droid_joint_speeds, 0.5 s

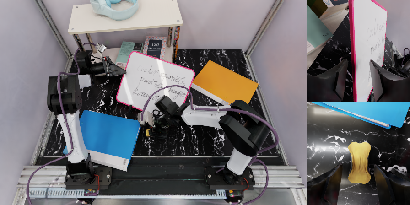R joints 49 103 54 -13 -28 -38, 200 19 26, -7 64 -77, 100 8 -2, 56. L joints 5 132 83 39 79 -37, 496 181 134, 28 -96 -4, -65 -22 73, 41. Camera -120 10 854, 51 1 -86, 0 -100 -1

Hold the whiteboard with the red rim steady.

[0.01, 0.02, 0.00, 0.03, 0.00, 0.01, 0.37, -0.01, 0.01, 0.01, 0.01, -0.01, -0.02, 0.55]
